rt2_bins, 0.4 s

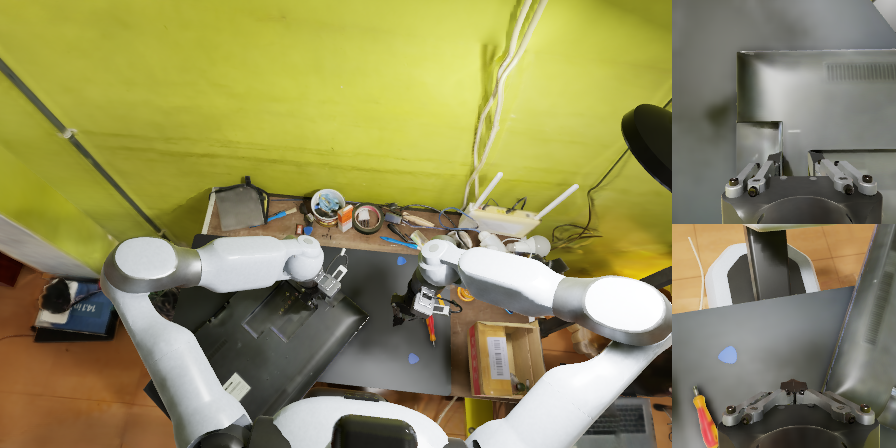R 316 -98 122, -28 22 -93, 23 96 16, 0. L 374 108 50, -10 -12 -99, -82 57 1, 28. Camera 75 47 1252, 42 3 -91, 9 -100 1

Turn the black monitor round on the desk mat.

0 133 123 130 126 124 129 255 126 124 128 129 128 125 191
